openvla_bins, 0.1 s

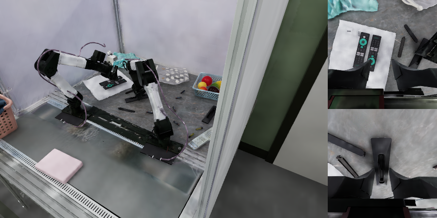R -173 -87 1498, 25 67 70, 38 60 -71, 44. L -351 -220 1522, 49 9 87, 78 39 -48, 70. Camera 902, 0 -77 -64

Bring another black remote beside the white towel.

128 128 128 128 128 128 7 128 128 128 128 128 128 202
